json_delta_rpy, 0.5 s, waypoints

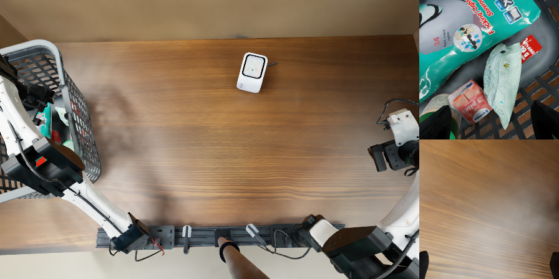R 235 -453 234, 47 -15 -87, 29 -90 31, 103. L 371 534 177, 10 11 -99, 95 -32 6, 64. Camera 37 37 912, 31 0 -95, -1 -100 0

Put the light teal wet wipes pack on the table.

{"right": {"rotation": {"roll": 0.1, "pitch": -0.1, "yaw": 0.0}}, "left": {"position": {"x": 25.3, "y": -2.8, "z": -68.4}, "rotation": {"roll": 0.8, "pitch": -1.1, "yaw": -6.5}}}
